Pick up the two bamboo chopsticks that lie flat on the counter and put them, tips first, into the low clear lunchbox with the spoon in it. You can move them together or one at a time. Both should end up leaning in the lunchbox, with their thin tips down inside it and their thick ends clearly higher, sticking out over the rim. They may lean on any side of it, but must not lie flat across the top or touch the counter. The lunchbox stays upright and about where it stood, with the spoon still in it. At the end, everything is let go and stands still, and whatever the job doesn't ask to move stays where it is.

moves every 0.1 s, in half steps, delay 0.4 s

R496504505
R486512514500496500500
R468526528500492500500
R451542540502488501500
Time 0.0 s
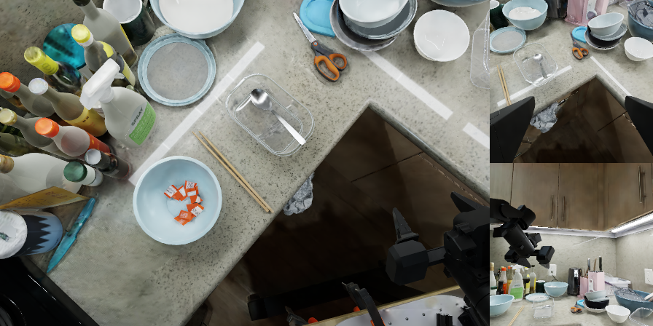C580 R564633260480561577597500525086

R437554547502486501500
R426568550502484501500
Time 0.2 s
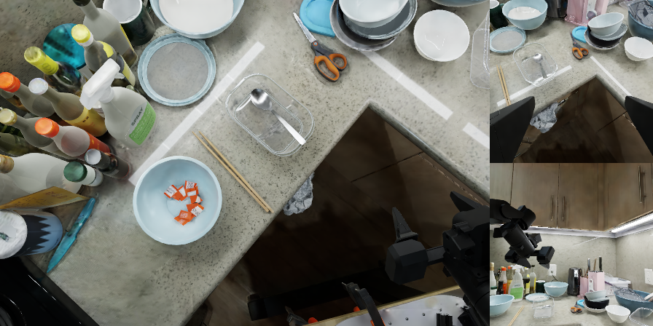C580 R564634261480561577597500525086

R416578547503482503500
R407590539503480503500
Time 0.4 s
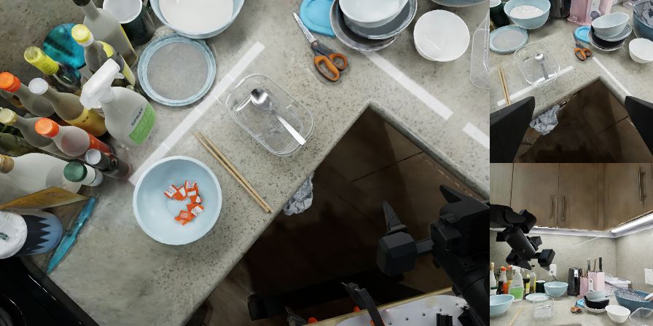C580 R560637264478561576596500528086

R402596530503478503500
R401602519503478503500
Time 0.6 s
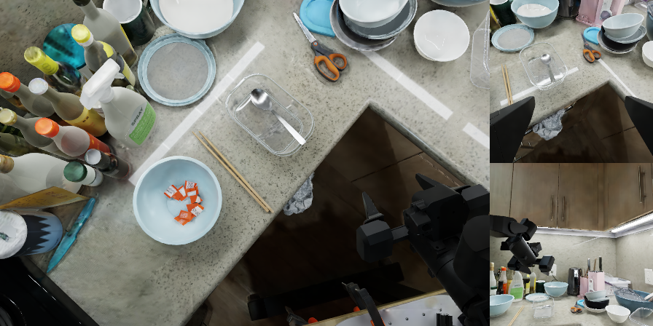C580 R554643269474560576595500532086

R403604507503478503500
R409604494503478503500
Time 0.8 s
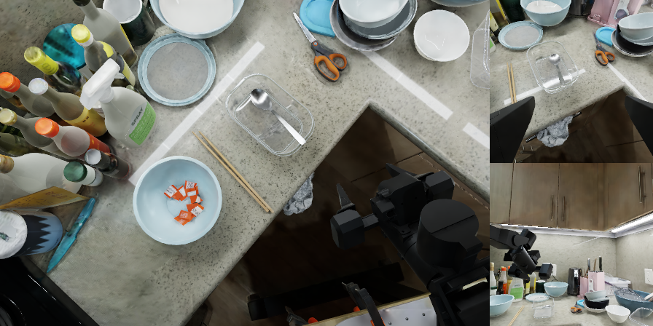C580 R545652273469559574592501538086

R415600483503480503500
R425592474502480501500
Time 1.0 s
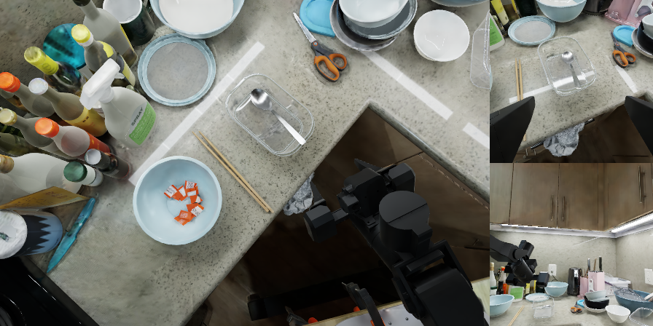C580 R535662275463558572589501545086

R436582470502482501500
R448572469502484501500
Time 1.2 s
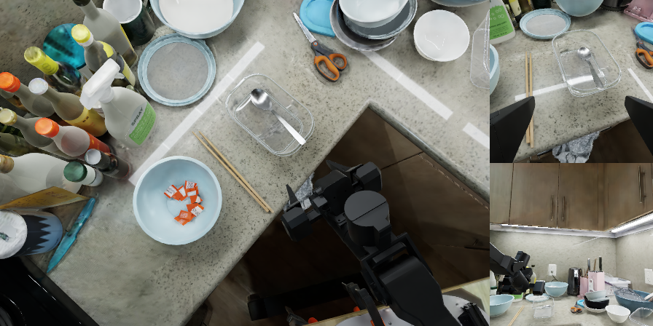C580 R526673275457557570585501552086

R459558471502488501500
R471542476502490501500
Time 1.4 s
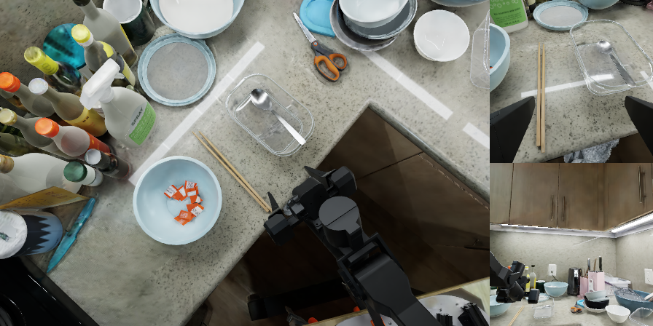C580 R518683273452556567582501558086

R483524486502494501500
R492508494
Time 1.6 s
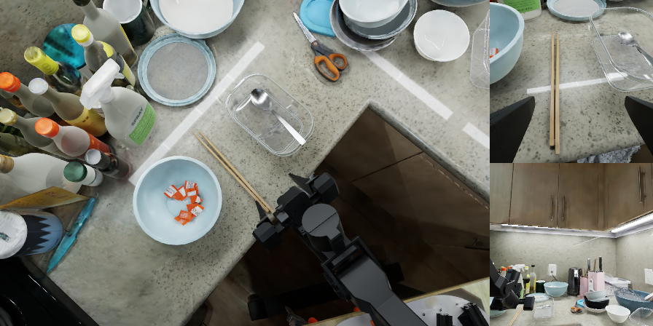C580 R512691269448556564578501563086

R498502499
hold
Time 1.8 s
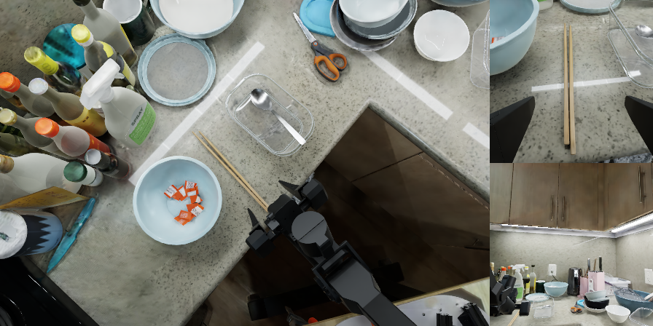C580 R508696266445556562575501566086

hold
hold
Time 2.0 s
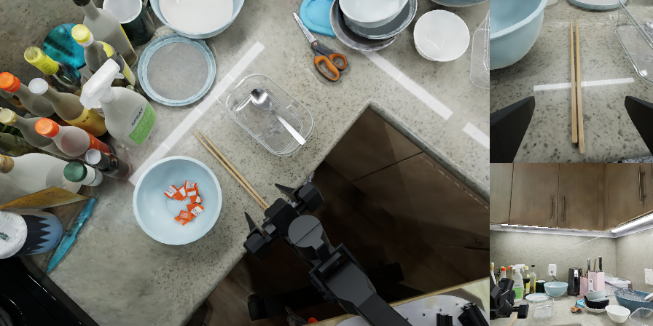C580 R507698265444555562574501567086

R493506505500500500464
R488514514499500502464
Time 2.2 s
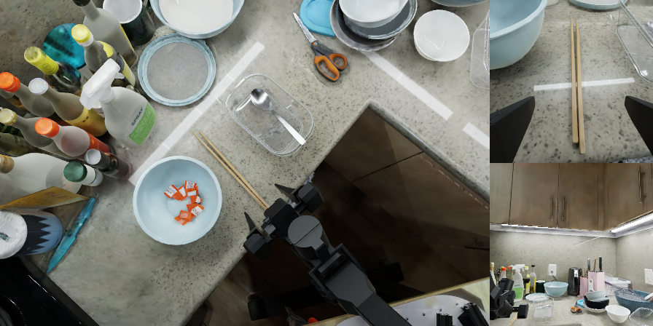C580 R507698265444555562574501567086

R483516520500500503479
R482516519
R482516519502500501505
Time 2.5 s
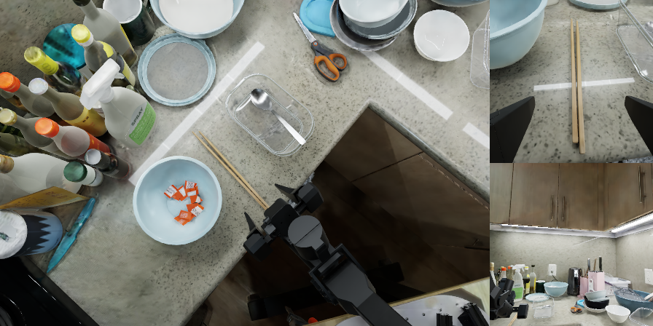C580 R507698265444555561574501567078

R487512515
R490514512500502500484
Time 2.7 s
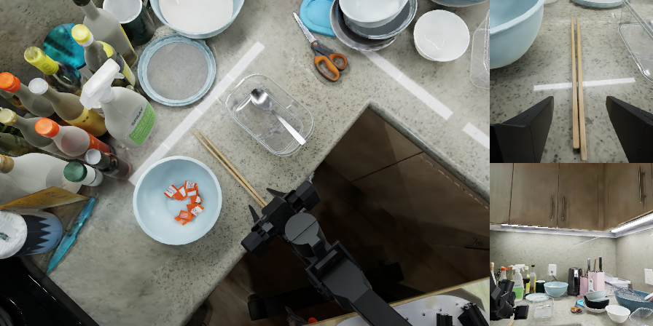C580 R506700266443555561574501567047

R490520512500500500484
R492518509500500500494
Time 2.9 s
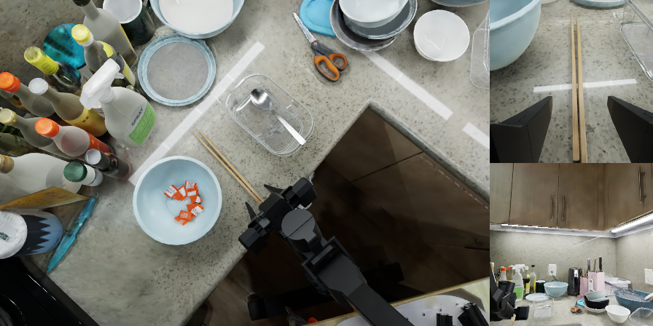C580 R504702268443555561574502567050

R496512505500500500507
R499506502
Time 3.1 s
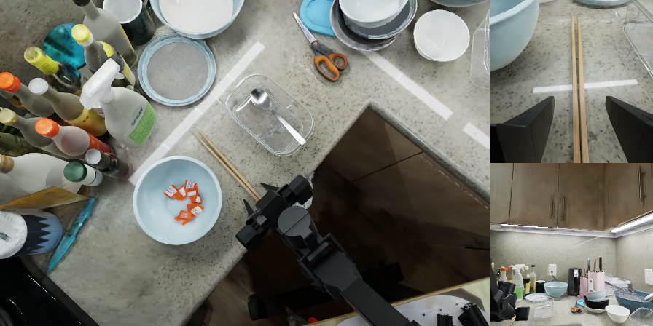C580 R503703269443554561574502567043

R499504502500500500487
R500504500500500500487
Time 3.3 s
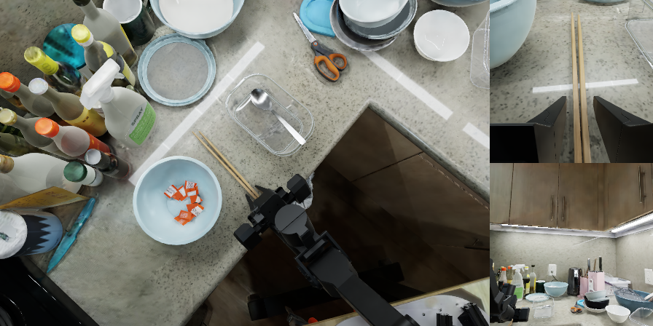C580 R502706270443555562574502567030

R500500500500500500477
R502502501500500500486
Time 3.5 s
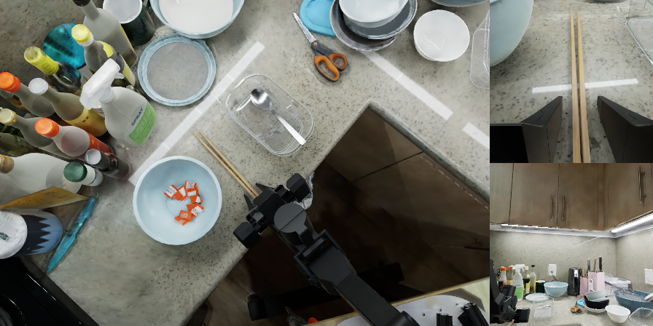C580 R502706271443555562574502567032

R500504500500500500492
R500502500500500500492
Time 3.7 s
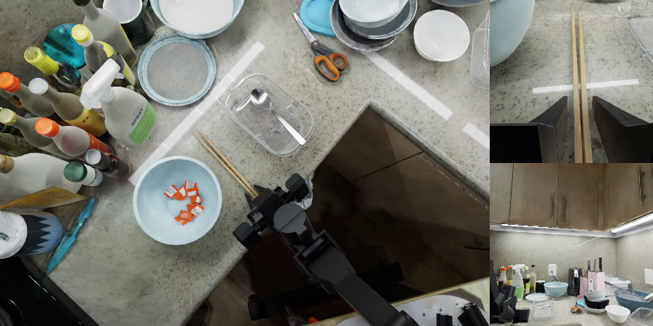C580 R501707271443554561574502567019

R500502500500500500492
R500490500
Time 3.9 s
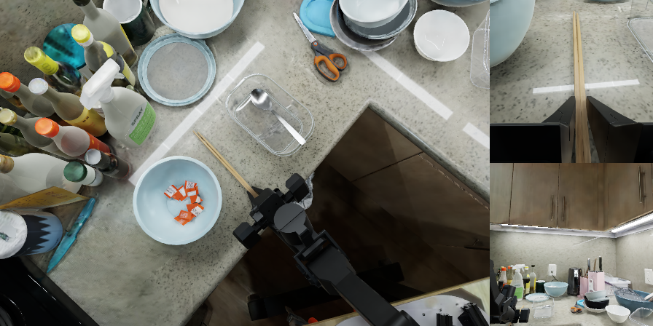C580 R501706271443554561574502567009

R500476500
R500470500
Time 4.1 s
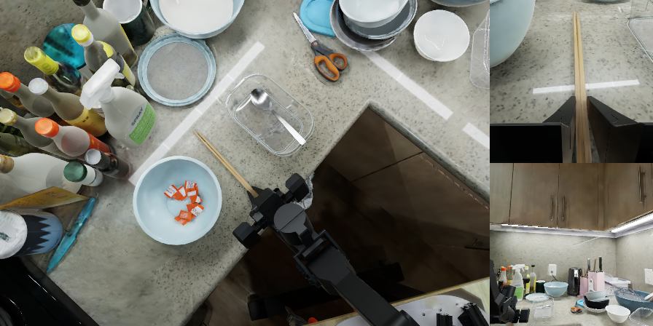C580 R501706271443554562574502567009

R500466500
R499464502
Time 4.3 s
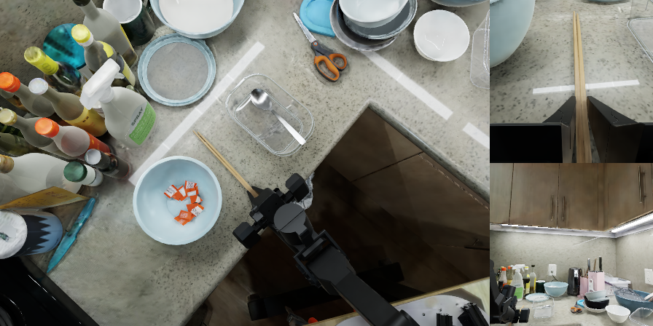C580 R501706271443554561574502567009

R499466502
R499472502
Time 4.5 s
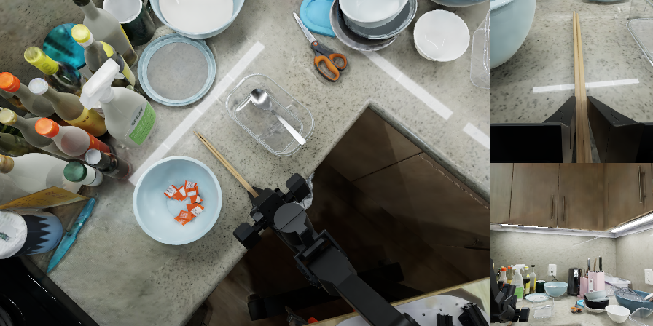C580 R502705271443555561574502567009

R502472501
R505470504
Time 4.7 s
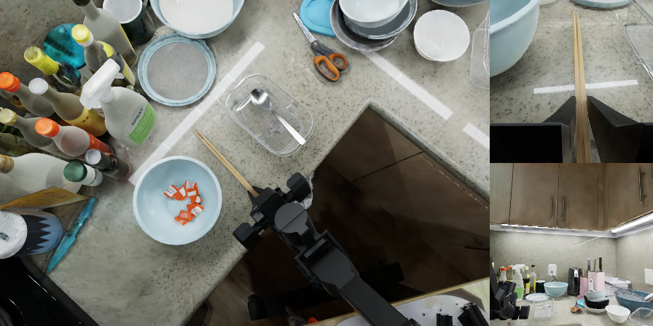C580 R502702271443555561574502567009

R503466505
R502466504
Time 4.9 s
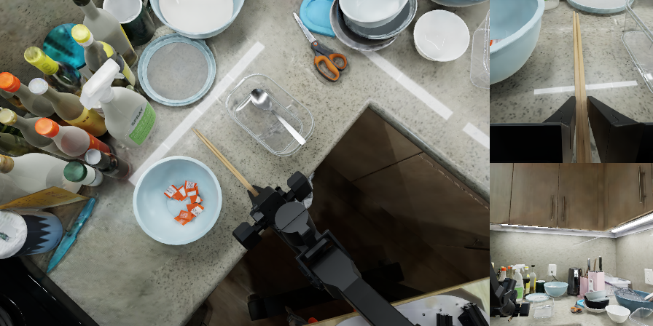C580 R502699271443555561574502567009

R503466505
R503468503
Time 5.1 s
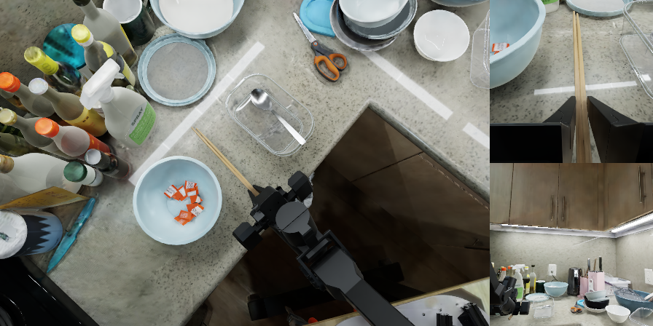C580 R502697271443555561574502567009

R502472504
R500484503
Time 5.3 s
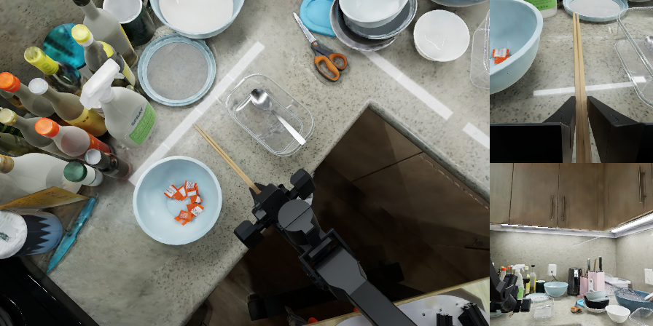C580 R503694272443555562574502567009

R499492502
R500496500
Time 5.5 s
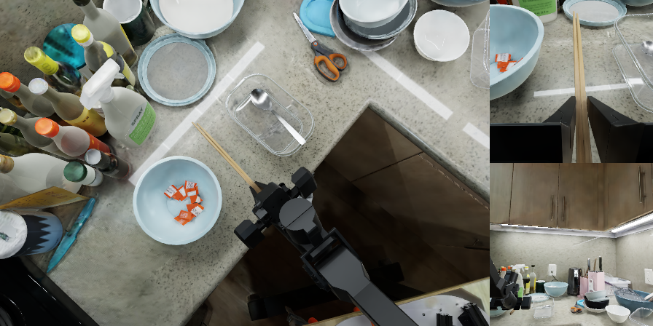C580 R503691272443555562574502567009

R497494500
hold
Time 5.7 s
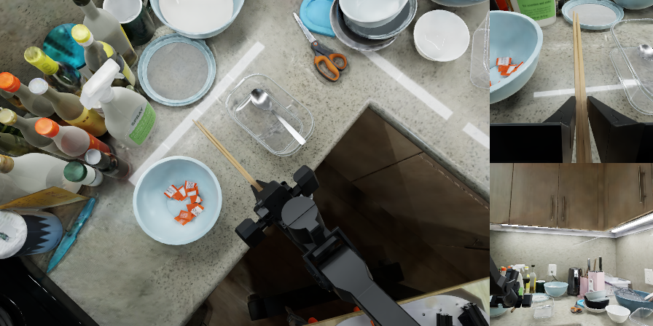C580 R503689272443555562574502567009

R497496500
hold
